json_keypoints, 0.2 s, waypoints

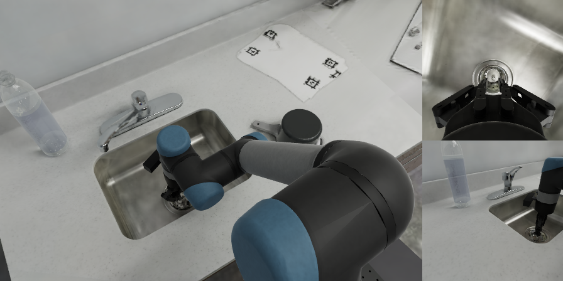R 572 119 -118, 1 0 -100, 34 -94 0, 28. Camera 194 277 816, 43 -30 -85, -57 -82 0
{"arm": {"points": [571.0, 119.0, 2.3, 563.5, 142.1, -117.6, 579.9, 96.8, -117.7]}}

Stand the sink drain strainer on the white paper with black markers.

{"arm": {"points": [569.8, 117.9, -28.8, 561.7, 140.9, -148.7, 578.0, 95.7, -148.9]}}
